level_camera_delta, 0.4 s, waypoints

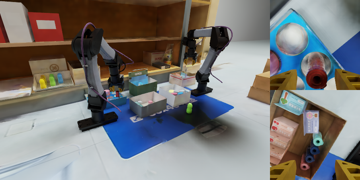R 467 262 1184, 8 99 10, 84 -1 -54, 42. L -122 378 875, 5 97 25, 98 0 -18, 41. Camera 449, 0 39 92, 100 0 0

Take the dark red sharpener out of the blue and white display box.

R500500500500500500501 L500508499497499501499
